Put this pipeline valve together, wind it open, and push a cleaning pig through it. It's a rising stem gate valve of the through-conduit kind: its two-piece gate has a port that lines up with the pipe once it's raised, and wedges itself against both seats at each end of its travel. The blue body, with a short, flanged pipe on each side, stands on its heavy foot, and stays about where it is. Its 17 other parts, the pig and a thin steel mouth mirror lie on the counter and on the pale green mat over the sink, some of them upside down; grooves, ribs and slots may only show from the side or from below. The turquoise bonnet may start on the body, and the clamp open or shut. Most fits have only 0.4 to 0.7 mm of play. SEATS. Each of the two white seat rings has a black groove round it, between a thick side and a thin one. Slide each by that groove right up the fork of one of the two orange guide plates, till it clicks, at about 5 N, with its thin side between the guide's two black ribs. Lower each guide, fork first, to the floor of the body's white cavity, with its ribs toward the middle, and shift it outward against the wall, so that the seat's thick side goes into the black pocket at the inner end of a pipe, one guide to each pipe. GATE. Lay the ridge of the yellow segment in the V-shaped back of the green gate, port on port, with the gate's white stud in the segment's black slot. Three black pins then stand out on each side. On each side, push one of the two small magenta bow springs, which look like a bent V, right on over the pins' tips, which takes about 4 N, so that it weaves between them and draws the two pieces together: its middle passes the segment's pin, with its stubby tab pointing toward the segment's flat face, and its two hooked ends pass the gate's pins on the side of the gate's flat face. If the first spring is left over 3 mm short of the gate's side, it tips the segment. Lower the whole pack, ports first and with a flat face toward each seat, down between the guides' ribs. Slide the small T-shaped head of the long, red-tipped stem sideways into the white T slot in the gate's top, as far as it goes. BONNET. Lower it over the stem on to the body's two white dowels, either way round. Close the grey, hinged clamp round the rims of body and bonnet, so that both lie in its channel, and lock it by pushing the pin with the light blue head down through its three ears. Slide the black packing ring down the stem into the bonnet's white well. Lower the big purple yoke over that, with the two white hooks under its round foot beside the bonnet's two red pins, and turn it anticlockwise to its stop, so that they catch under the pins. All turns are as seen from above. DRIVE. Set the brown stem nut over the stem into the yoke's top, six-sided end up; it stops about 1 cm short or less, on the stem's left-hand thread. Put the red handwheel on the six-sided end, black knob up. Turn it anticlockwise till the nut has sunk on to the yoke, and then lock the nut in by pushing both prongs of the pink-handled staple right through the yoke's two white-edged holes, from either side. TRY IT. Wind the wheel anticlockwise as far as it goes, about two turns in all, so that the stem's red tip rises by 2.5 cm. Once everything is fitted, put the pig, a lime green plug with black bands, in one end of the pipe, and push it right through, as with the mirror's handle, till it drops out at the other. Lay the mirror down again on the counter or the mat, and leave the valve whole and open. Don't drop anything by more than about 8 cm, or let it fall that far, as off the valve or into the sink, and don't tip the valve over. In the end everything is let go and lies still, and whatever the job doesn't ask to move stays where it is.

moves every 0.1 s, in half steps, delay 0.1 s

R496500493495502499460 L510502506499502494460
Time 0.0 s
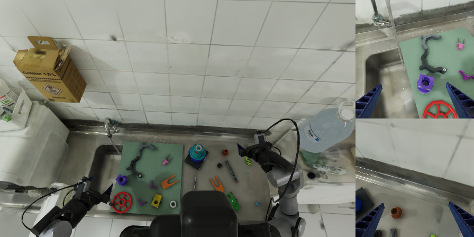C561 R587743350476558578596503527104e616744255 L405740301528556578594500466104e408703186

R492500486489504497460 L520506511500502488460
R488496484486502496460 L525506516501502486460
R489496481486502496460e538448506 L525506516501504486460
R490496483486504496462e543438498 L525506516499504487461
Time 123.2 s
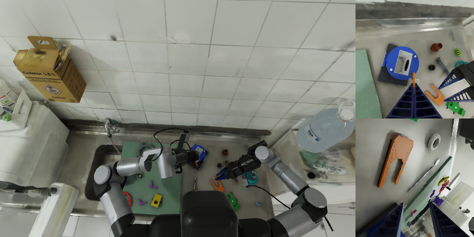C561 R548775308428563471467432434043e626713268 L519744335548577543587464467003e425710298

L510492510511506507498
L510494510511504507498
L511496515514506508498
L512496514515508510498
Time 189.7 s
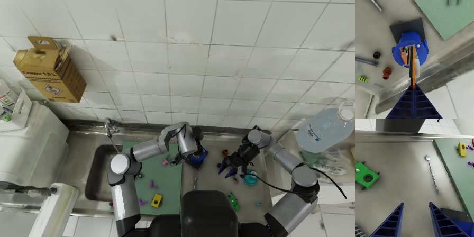C561 R554767308443565449418458538042e616693285 L519744341516597518428499569003e446690304

L508504507500490500498
L508504507500490500498e509486499
L507502505502490499498e508486498
L506500506503494501498
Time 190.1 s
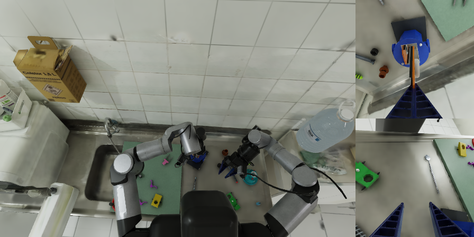C561 R554767308443565449418458538042e616693285 L521745342515597519423500564003e448690305

L505502504503494501498
L506504503503494501498
L506502503500496500498
L506502503500494500498
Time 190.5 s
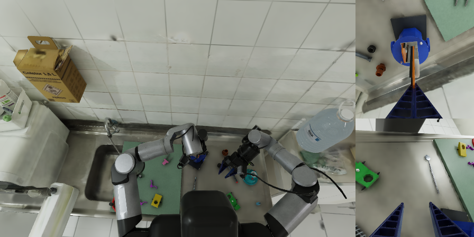C561 R554767308443565449418458538042e616693285 L522746343514597520420499560003e449689305

L505502504502494499498
L506502503503494501498
L505504501
L506502503500496500498
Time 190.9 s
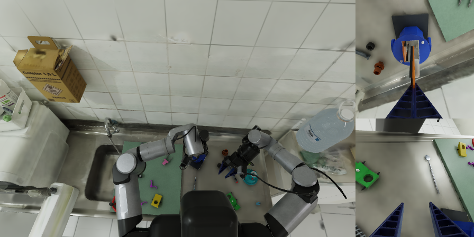C561 R554767308443565449418458538042e616693285 L523746343514597521418499557003e451689305

L505502504500492500498
L506502503500494500498
L504500502
hold
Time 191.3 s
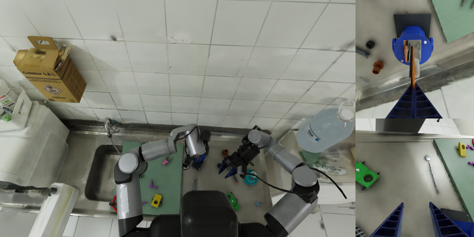C561 R554767308443565449418458538042e616693285 L524747344513597521416500554003e452689305

hold
hold
L500510500
L500524500
L499532498
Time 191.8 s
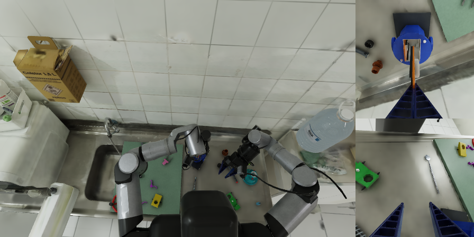C561 R554767308443565449418458538042e616693285 L524749344513597522416499554003e452690305

L499532498
L501528497
L501530497
L501530497
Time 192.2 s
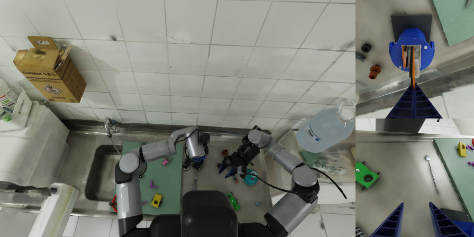C561 R554767308443565449418458538042e616693285 L524754344513597522416499554003e452693305

L498530497
L501526497
L501524497
L501518497
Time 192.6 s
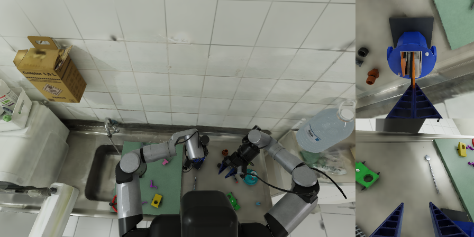C561 R554767308443565449418458538042e616693285 L524759344513597522416499554003e451696306

L499518498e498522501
L500516500e500524500
L502516496
L501514497
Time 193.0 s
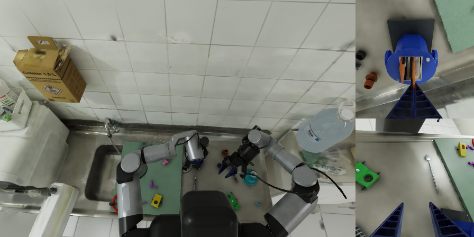C561 R554767308443565449418458538042e616693285 L524763344513597522416499554003e451699306

L501514497
L499512498
L500510500
L502510499
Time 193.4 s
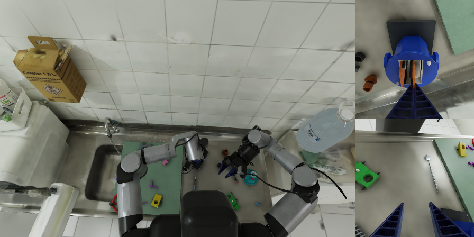C561 R554767308443565449418458538042e616693285 L524765344513597522416499554003e451700306

L501510497
L499510498
L497510499
L497510499
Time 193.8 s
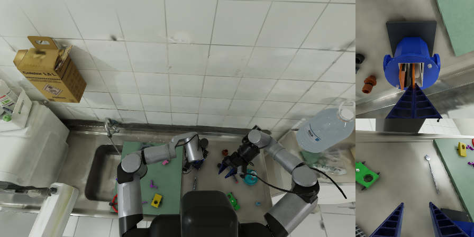C561 R554767308443565449418458538042e616693285 L524766344513597522416499554003e451702306

L498508501e500518500
L498508501e500518500
L501508497
L500506500
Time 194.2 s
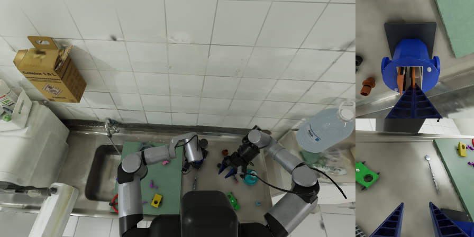C561 R554767308443565449418458538042e616693285 L523768344513597522416499554003e451704306

L502506499
L502508499
L499510498
L499506498
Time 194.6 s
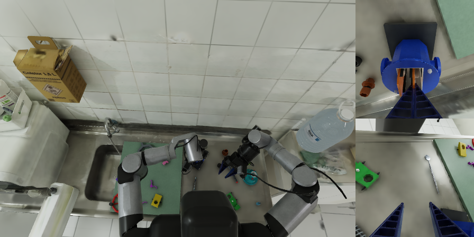C561 R554767308443565449418458538042e616693285 L523769344513597522416499554003e451704306

L499504498
L499504498
L499504498
L499504498
L499504498
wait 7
L494500501502500503498
L490496506503500505498
L488496507
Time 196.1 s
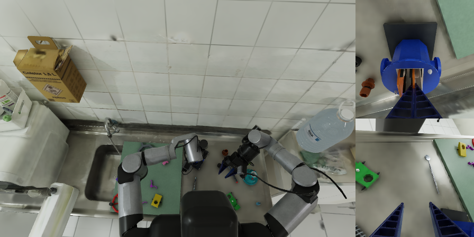C561 R554767308443565449418458538042e616693285 L523769345512597523416498554003e451704306

L491498508
L491498508
L491498505
L495498503
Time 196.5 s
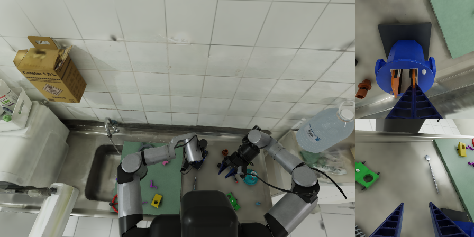C561 R554767308443565449418458538042e616693285 L521769346511597523416497554003e450704306

hold
hold
hold
L499498503499498498498
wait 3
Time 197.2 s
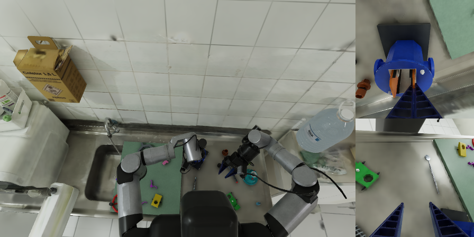C561 R554767308443565449418458538042e616693285 L521769346511597523415497553003e450704306

hold
hold
L500500500499500498514
L500500500499500498507
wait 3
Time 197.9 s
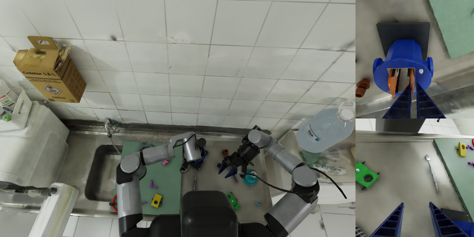C561 R554767308443565449418458538042e616693285 L521768346512597523415498553009e449704306

hold
hold
R506506490507488496510 L501490497
R511512480515476489510 L500480496
R506506487511484491506 L499482498
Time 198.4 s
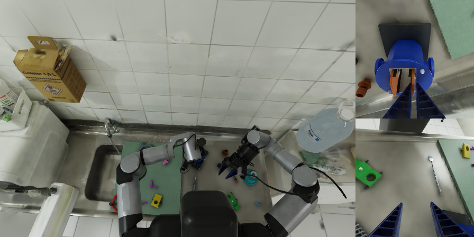C561 R555769306450569448413459529051e616692285 L521767345512597522415499553009e449703306

R505502488510488494500 L496480498
R510506485513484490500 L495474496
R509506483513480490500 L496468498
R510506481513478490500 L498480497501502490500
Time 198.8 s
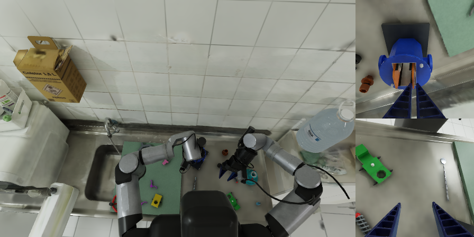C561 R557770303460576448408463515052e616689284 L520763344512597522415499553009e447702305

R514506476516476488500 L499490498500506479500
R508504482512484493500 L496498498498504485500e464528493
R508504482512484493500 L499498498499500494500e489520497
R513510479515480489500 L502500496
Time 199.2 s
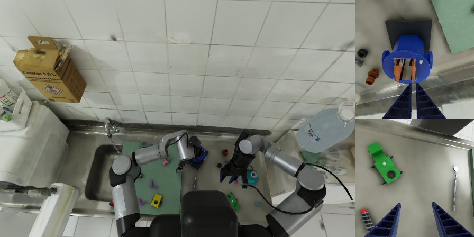C561 R559771299473583452405468499052e617686282 L520761344522595521417507555009e442704305

R509506479511482491500
R510508481511482491500
R511510480516480491500
R509508479512480493500
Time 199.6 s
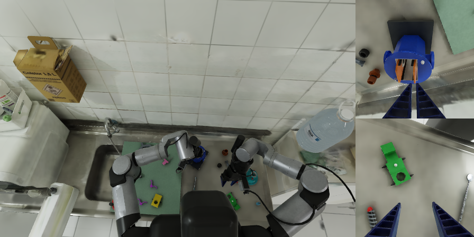C561 R561773295485589457405476482052e618684281 L520761344522595521417507555009e442705305

R509510479511482491500
R510514481513482490500
R509512479512482493500
R506508487507488496500
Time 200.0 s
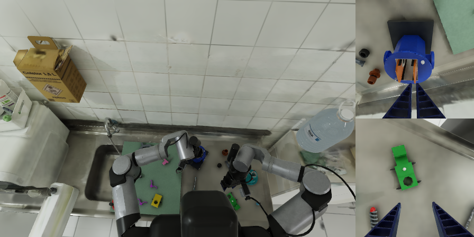C561 R563776291496593464407484468052e618682280 L520761344522595521417507555009e442705305

R506508490507490496500
R506512490509490495500
R505512485506490494500
R506510490506490494500
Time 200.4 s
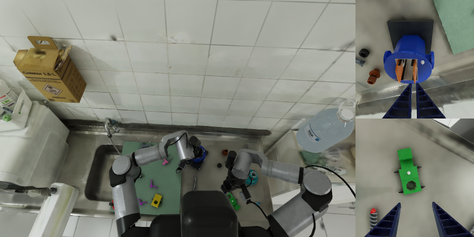C561 R564778288502595468409488461052e618682280 L520761344522595521417507555009e442705305

R504510491507490496500
R504508491505492497500e504510500
R504508491503494498500
R503508494503494498500
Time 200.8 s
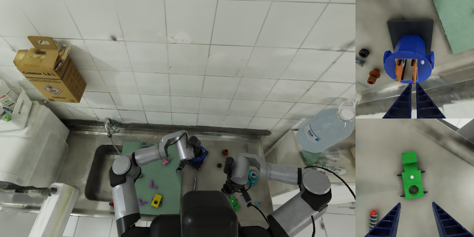C561 R565780287506596472411492455052e618683280 L520761344522595521417507555009e442705305

R502508496503496498500
R502508496503496498500
R501506495
R501506495502496499500
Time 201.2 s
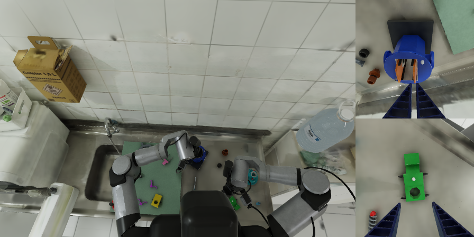C561 R566781286508596474412495452052e618684280 L520761344522595521417507555009e442705305

R502506496503496498500
R501506495502496496500
R501506495
R502506496502496499500
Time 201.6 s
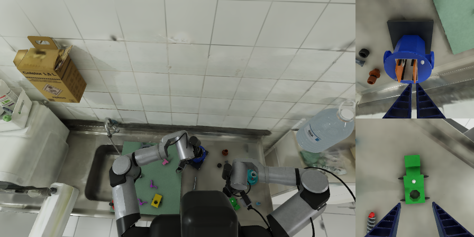C561 R566782285511596476414497450052e618684281 L520761344522595521417507555009e442705305

R502506496503496498500
R502508496
R504508495502496499500
R504506495503496498500
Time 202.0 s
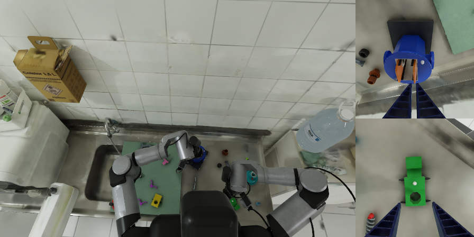C561 R567783285512597478415499447052e617684282 L520761344522595521417507555009e442705305

R500504496
Le504510500
Le504510500
L505500497
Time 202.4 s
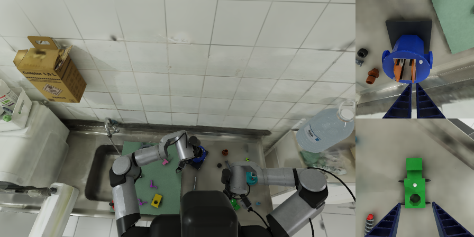C561 R567784284513597479416500446052e617685282 L520761344522595521417507555009e442706304

hold
hold
hold
hold
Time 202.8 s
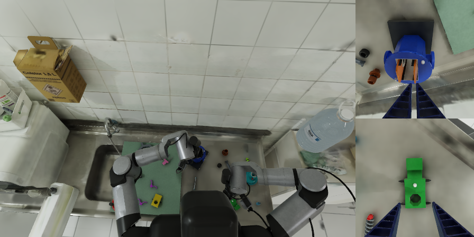C561 R567784284513597479416500446052e617685282 L520761344522595521417507555009e443706305

hold
R503512498
R506524494
R504524491
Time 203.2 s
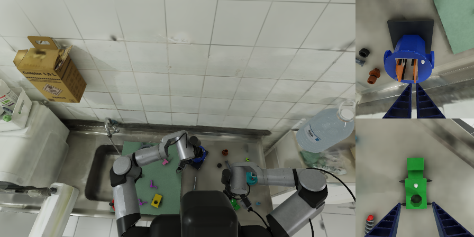C561 R567786284513597480416500446052e617686282 L520761344522595521417507555009e443706305

R502518492
R502516496
R502514496
R501512497
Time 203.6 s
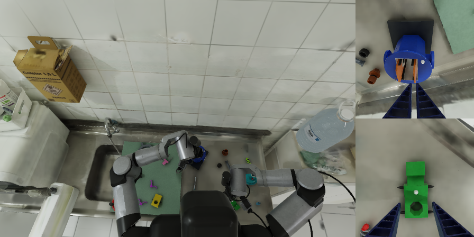C561 R568790283513597479416500446052e617688282 L520761344522595521417507555009e443706305

R499506498
R502506499
R502510499
R502512499
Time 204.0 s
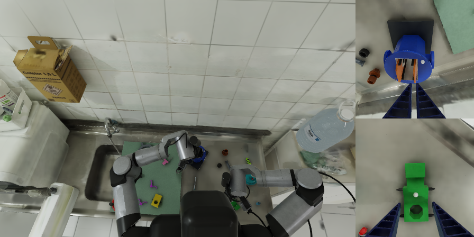C561 R568791282513597479416500446052e617689283 L520761344522595521417507555009e443706305

R500506500
Re503512498
R500500500500500500460e503510498
R501500502500500500460
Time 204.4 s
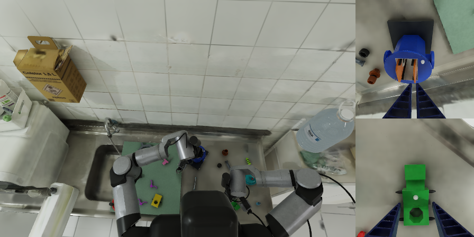C561 R568792282513597479416500446039e618690283 L520761344522595521417507555009e443706305

R499500503500500500462
R499500503500500500463
R500500500500500500463
R500500500500500500463
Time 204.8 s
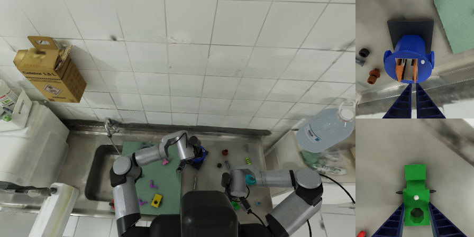C561 R568792282513597479416500446038e618690282 L520761344522595521417507555009e443706305

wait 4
R501488502
R499476503
R499466505503496501490
R498462504503492501490
R494468506500480500490
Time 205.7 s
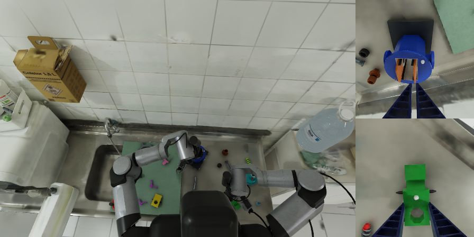C561 R568786282514597480417500444038e618687282 L520761344522595521417507555009e443706305

R490476510501468502490
R486482512501464502490
R485484511502464499490
R484486512503464501490
